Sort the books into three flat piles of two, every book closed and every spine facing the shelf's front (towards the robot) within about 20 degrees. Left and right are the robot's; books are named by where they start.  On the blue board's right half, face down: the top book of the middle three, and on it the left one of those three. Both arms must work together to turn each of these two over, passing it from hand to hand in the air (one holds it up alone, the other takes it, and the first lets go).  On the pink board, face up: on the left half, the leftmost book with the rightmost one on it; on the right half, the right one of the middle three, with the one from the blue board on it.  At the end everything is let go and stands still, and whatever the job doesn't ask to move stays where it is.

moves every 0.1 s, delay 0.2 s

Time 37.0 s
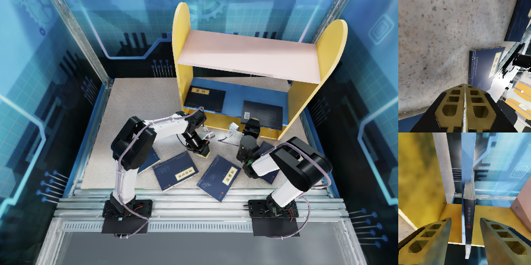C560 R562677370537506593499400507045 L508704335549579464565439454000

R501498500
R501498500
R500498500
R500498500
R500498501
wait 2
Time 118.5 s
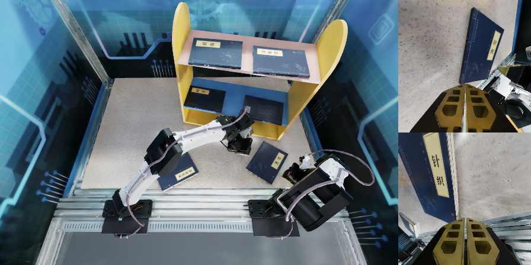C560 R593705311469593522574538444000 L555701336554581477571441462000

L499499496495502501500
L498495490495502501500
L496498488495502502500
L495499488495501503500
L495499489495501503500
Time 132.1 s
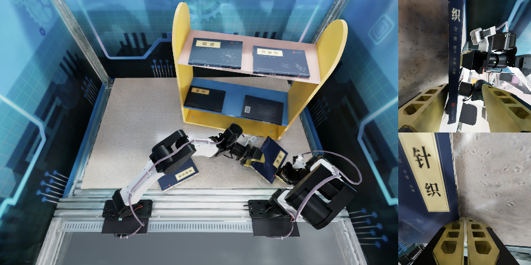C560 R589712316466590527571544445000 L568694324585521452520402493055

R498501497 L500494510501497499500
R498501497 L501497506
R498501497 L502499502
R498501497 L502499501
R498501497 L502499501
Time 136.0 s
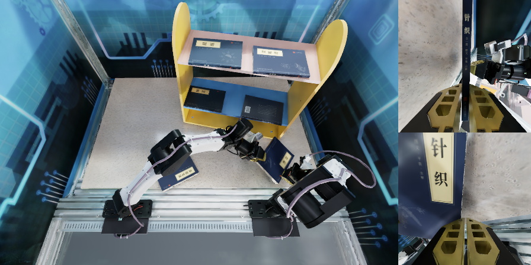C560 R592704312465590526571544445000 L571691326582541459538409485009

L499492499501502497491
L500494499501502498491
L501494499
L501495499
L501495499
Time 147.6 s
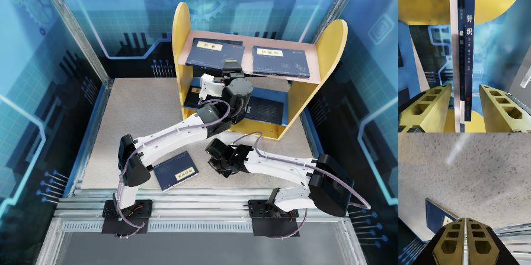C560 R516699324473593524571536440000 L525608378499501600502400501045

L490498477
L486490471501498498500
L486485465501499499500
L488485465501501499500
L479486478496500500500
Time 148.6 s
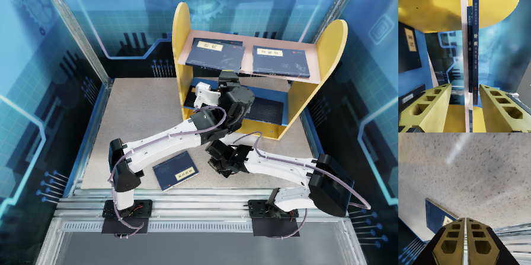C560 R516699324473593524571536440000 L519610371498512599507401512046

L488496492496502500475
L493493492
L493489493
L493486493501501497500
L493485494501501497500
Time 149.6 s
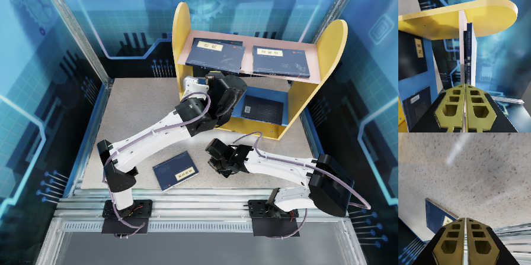C560 R516699324473593524571536440000 L512608370498518598507402518000

hold
hold
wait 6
L501502501
L501502501
L501502501
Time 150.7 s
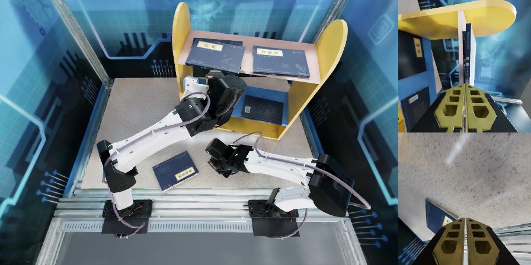C560 R516699324473593524571536440000 L512607370498517598506402517000

L501503501
L505503503499501501500
L508504506
L510505510499502502500
L510508513498502503500
L510509515498502503500
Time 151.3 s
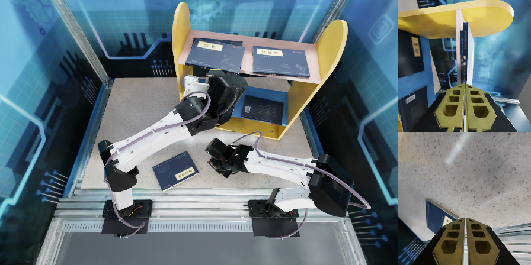C560 R516699324473593524571536440000 L513606371498516599504401516000

L508508518498503503500
L506509520497503503500
L506509521497503503500
L507509521497503502500
L506511520497502503500
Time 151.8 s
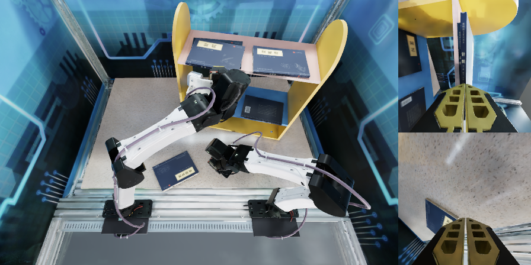C560 R516699324473593524571536440000 L515605376498516599505401516000

L505513516497502503500
L504514511497502504500
L504515508496503504500
L504515508496503504500
L504515508496503504500
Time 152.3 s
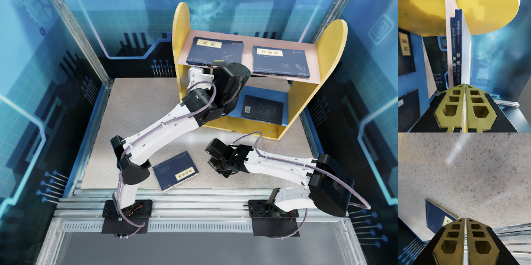C560 R516699324473593524571536440000 L516604379497515599503401515000

L504515508496503504500
L504515508496502504500
L503515506497502504500
L503515504497501504500
L503515503497501505500
L503515502497501505500
L502514502497501505500
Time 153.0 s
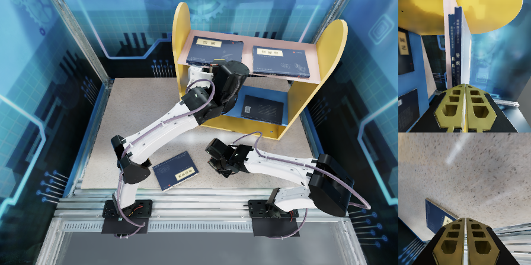C560 R516699324473593524571536440000 L516604380498515599502401515000

L502514502497501504500
L502513501497501504500
L502513501497501504500
L502513501497501504500
L502513501497501504500
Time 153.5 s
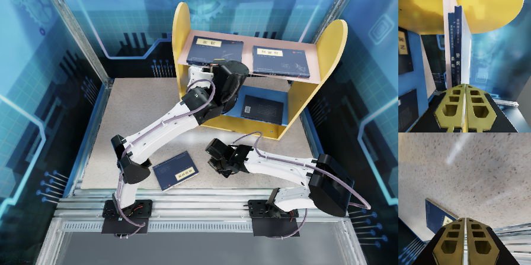C560 R516699324473593524571536440000 L516604380498514599502401514000

L502513501497501505500
L502513500497501505500
L502513500497501505500
L501513500496501505500
L502513500496501505500
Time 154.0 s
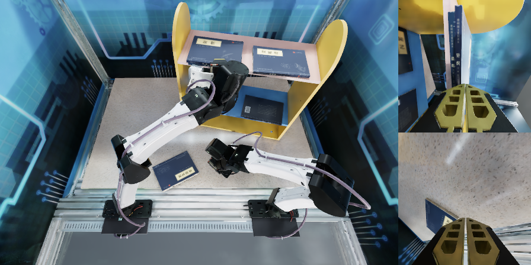C560 R516699324473593524571536440000 L516604381499514599501401514000

L501513500496501505500
L501503500496501505500
L502493500496501505500
L501492496497500504500
L498492490
L492494472
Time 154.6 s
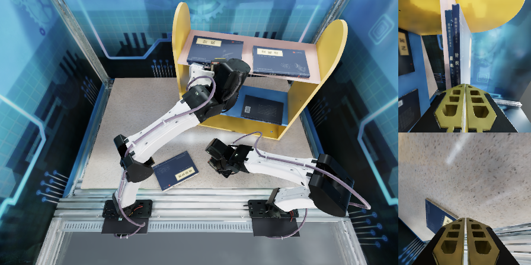C560 R516699324473593524571536440000 L517604382499517599506402517000

L489494457
L484512453493508517514
L481514455489516529508
L466507455487522534514
L456501454487527535507
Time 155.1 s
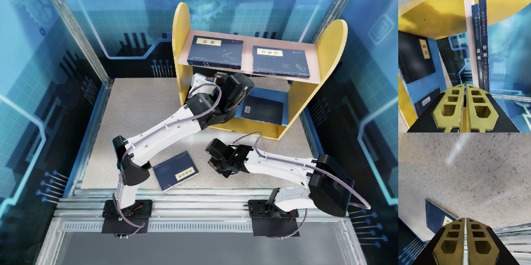C560 R516699324473593524571536440000 L517622373501532595534411530010

L449503452487530534516
L449507454487532533510
L451511456488534532515
L454515457489537531510
L456518458489539529516
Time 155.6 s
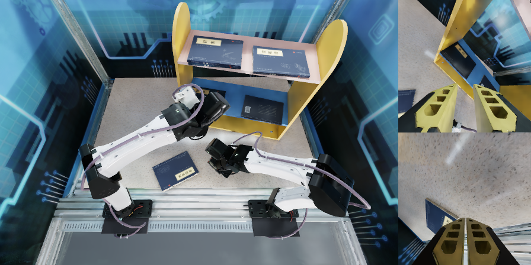C560 R516699324473593524571536440000 L498639357508562578584453528030

L458518459490540526511
L464521460491542523516
L469525461492544521510
L475530462492546519515
L479533464492548516510
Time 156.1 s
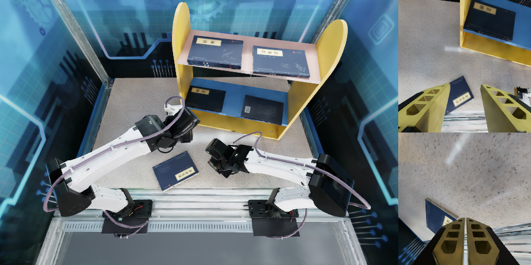C560 R516699324473593524571536440000 L477661340507585552599498489055

L481535464491550513510
L481537465490552510505
L480538467490552507500
L478540469490551504500
L478539474491545501500
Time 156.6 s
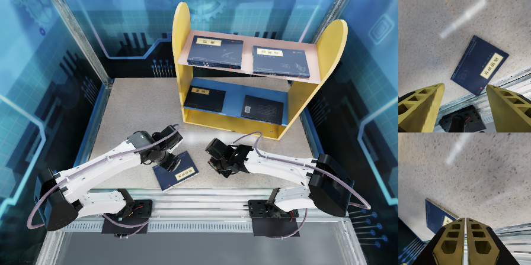C560 R516699324473593524571536440000 L461687321503598519575511435069

L479538480492539499500
L486526490497523498500
L490516498501509498500
L502503509507503496500
L508497515510501495500
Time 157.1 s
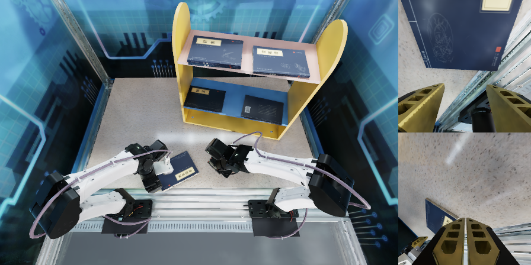C560 R516699324473593524571536440000 L445706306495600491546495411069

L513492519511501494500
L513491520511501494500
L513491519511501494500
L513491519511501494500
L512491517510500495500
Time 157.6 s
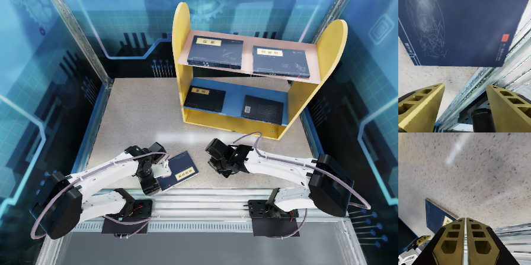C560 R516699324473593524571536440000 L444707305495599491546494411069

L509491514508500496500
L506493511506500498500
L504495508504500499500
L501497504
L500499502
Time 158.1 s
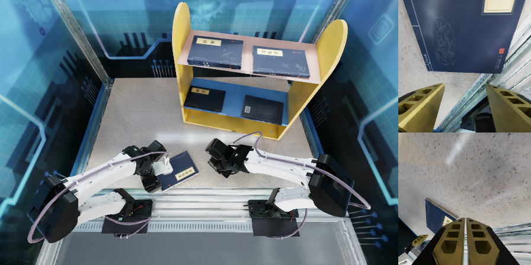C560 R516699324473593524571536440000 L447705309500600498545498411069

hold
hold
hold
hold
hold
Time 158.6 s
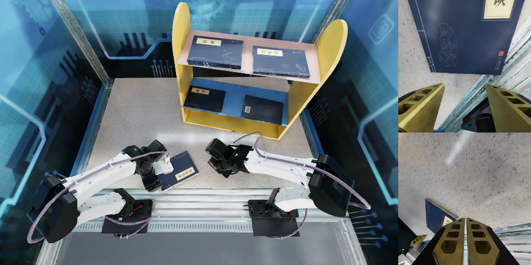C560 R516699324473593524571536440000 L447705310500600499545499411069

hold
L499507500
L500513500
L499516499
L497519496
L495520494497500502500
L495519494497500502500
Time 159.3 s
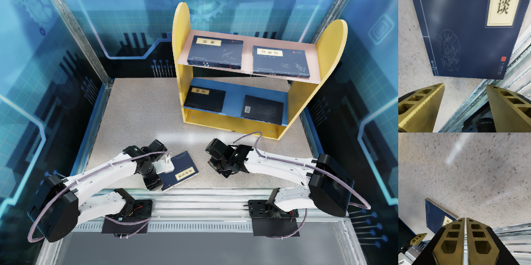C560 R516699324473593524571536440000 L448707311502600502545501411069

L495515494498500502500
L495514494
L495514494498500502500
L495515493497500502500
L494516492496500502500
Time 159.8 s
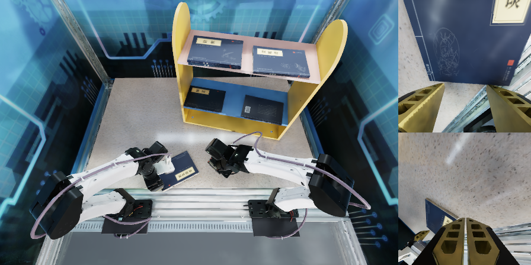C560 R516699324473593524571536440000 L448709312502600502545501411069

L494514492497500502500
L493513491496500502500
L494511492497500502500
L495509492497500502500
L495509492497500502500
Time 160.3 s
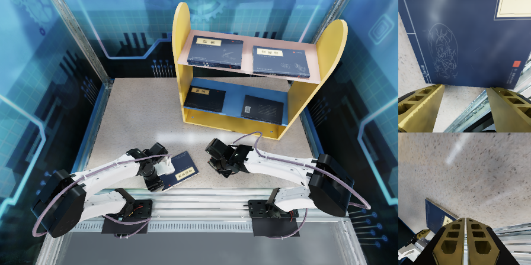C560 R516699324473593524571536440000 L448711311501600502545501411069

L494509492497500502500
L495507493497500502500
L495506493497500502500
L495506493497500502500
L495506493497500502500
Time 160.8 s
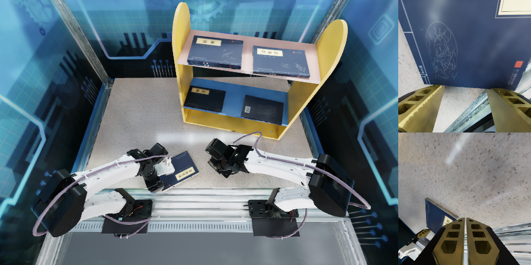C560 R516699324473593524571536440000 L448712311501600502545501411069

L495506493497500502500
L495506493497500502500
L495506493497500502500
L495506493497500502500
L495506493497500502500
L495506493497500502500
L495500493497500502500
L495494493497500502500
L499495496497500502500
L502495498
L508495499497497501500
L513495500498493501500
L519495502499490500500
L521495504499487499500
L523495506500484499500
L525495507501483498500
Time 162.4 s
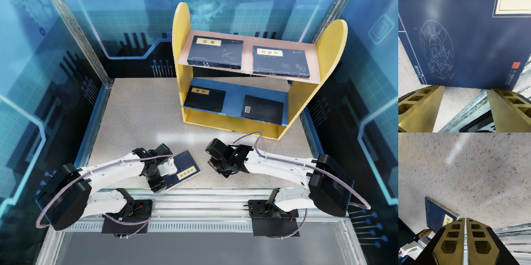C560 R516699324473593524571536440000 L451712310498600499550500414069

L527495507501483497500
L527495508502483497500
L528495509502483497500
L529495509502483497500
L527495509502484497500
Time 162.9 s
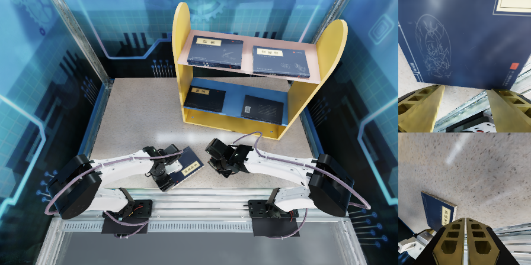C560 R516699324473593524571536440000 L458712310496600498564501423069

L525495509502484496500
L518494507502488496500
L513492506501492497500
L509482504501496497500
L506472503501498497500
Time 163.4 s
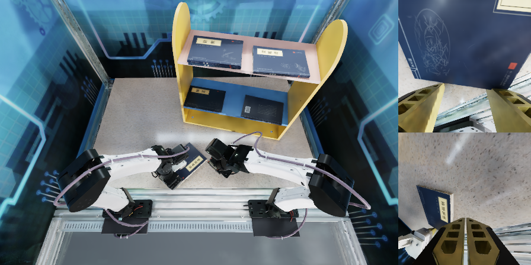C560 R516699324473593524571536440000 L463712311496600498575502434069

L501464500501499497500
L496458496
L493468495
L493480494497499501500
L494490494497500502500
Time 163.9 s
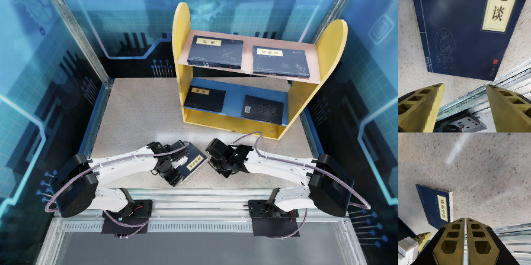C560 R516699324473593524571536440000 L466702313502600502576500435069

L496491495497500502500
L498491497
L499491498
L499493498
L499496498
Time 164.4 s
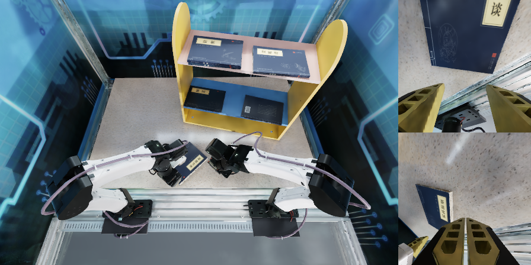C560 R516699324473593524571536440000 L464700312499600500576501435069

L499498499
L500498500
L502498501
L502498501
hold
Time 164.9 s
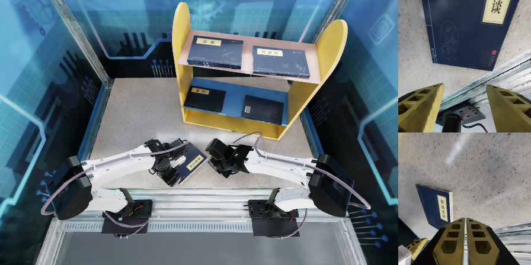C560 R516699324473593524571536440000 L464700311498600499576501435069

hold
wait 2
R489505499500502500500 L503497501494506496491
R479510499500503500500 L505494503488512493491
R469514499500505500500 L510489519482514487474
R461509506503507503500 L514489531477515483479
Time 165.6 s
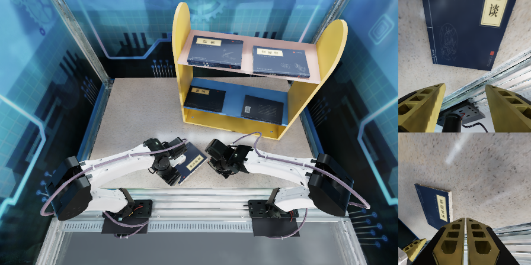C560 R515702321476595521573532439000 L464698313502600497575496434061

R464497513506507506500 L515494544476512479468
R472490516507506508500 L516499547476510476478
R482487515507505507500 L514507544477508474469
R486488513506504505500 L512513541478507474480
R487489512505503505500 L509518535480505477495
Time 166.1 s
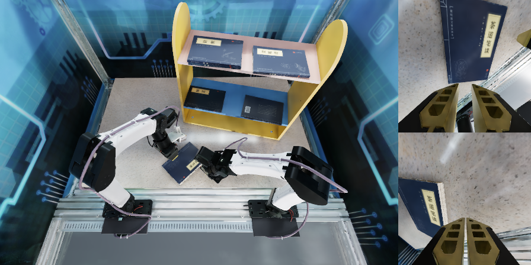C560 R509707320478595520571530436000 L469694336525593474567464435005

R487489511505502505500 L508520533482503480500
R488490510504501504500 L505521525487501487500
R492493507503501503500 L502522519490500493500
R496497503 L501516504492500497500
L502511496492501498500
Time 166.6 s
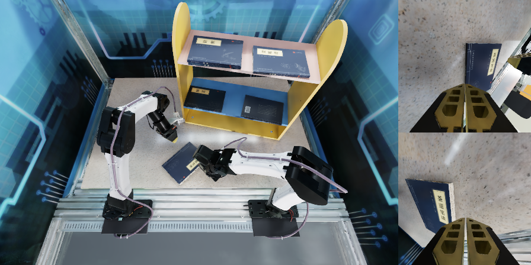C560 R506705323475594525568535436000 L469701355543582462558443442000

L502508490492501498500
R501501499 L502508490493501498500
R501501499 L502509490493501498500
R501501499 L502510490493500499500
R501501499 L501509491493500499500
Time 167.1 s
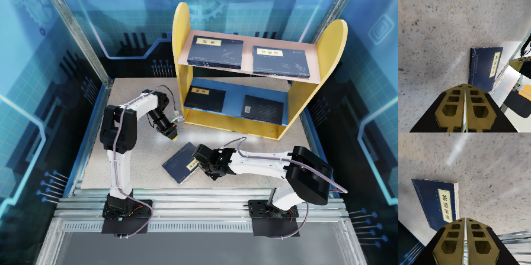C560 R505704323475593526567536436000 L469702356543582462557442442000

R501501499 L501506493495500500500
R501501499 L500503494497500500500
R501501499 L500500497
R501501499 L500500497
L500500498
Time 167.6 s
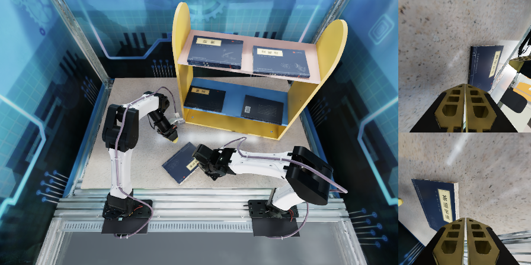C560 R505704323475593526567536436000 L470704355544579458557439445000

R501501499 L500501498
hold
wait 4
R497508502 L505506498500502500500
R494513504500502499500 L509511496
R492514505 L509513496500503500500
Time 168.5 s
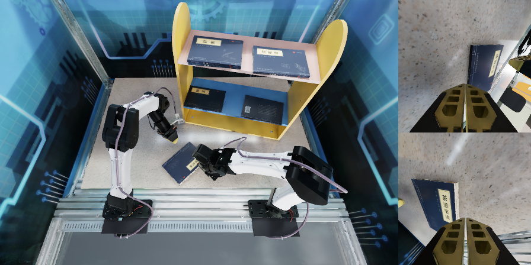C560 R505705323475593526567536435000 L470704354544579457557438446000

R490510507501503502500 L511515497501503500500
R488504508502503503500 L511516500502502499500
R488503509502503504500 L509515502
R490501508502503503500 L507513504
R490500508503502503500 L507512504
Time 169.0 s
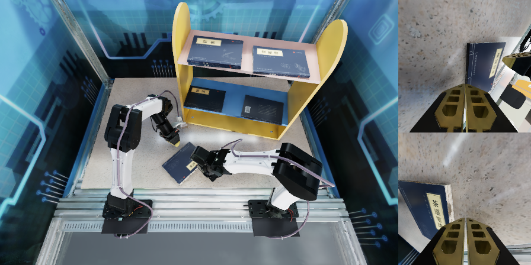C560 R504711323478595524568532434000 L472707350542578454555437445000

R491500508503502503500 L507513504
R491501508503501503500 L508513502
R492503507502501503500 L508514503
R494503506 L507511504
R496503505 L505509505
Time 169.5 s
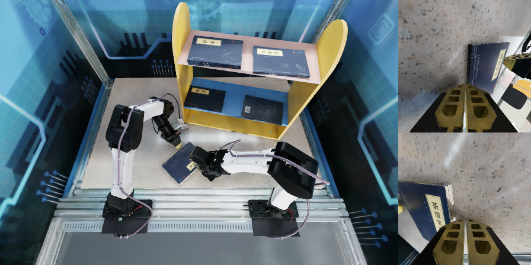C560 R502712324477594525566534434000 L473710350542578454555438444000

R498503504 L504507505
R499503503 L504506505
R499503503 L504506505
R500503503 L504506505
R501503502 L504505504
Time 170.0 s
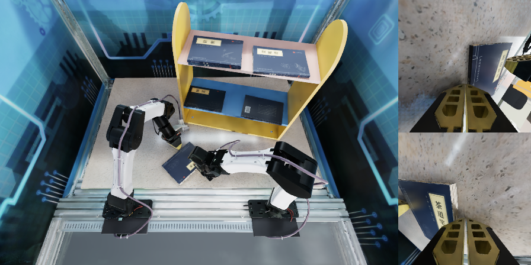C560 R501712325475593526566536434000 L474711350542578454555438444000

R502503501 L503503503
R502503500 L502503502
R502503500 L501503502
R502503500 L500503502
R502503500 L500503502
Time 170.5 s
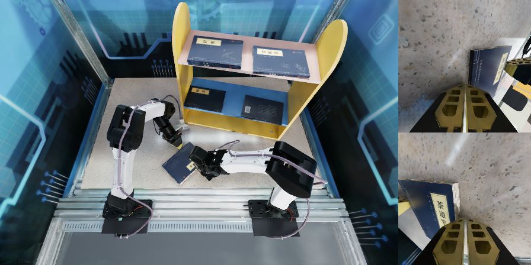C560 R501712325474593526566537434000 L475712350543578455555437445000

R503503499 L500503502
R503503499 L499503502
R503503499 L499502502
R503503499 L499502502
R503503499 L499503502
R503503499 L499502502
R503503499 L500502502
R499500501501500500500 L500502501
R496497504502500502500 L499502502
R495497505503501503500 L500501500
R494497506503501503500 L501500498499500499500
R495497505503501503500 L502499497498500499500
R496498505503501503500 L503498495497499499500
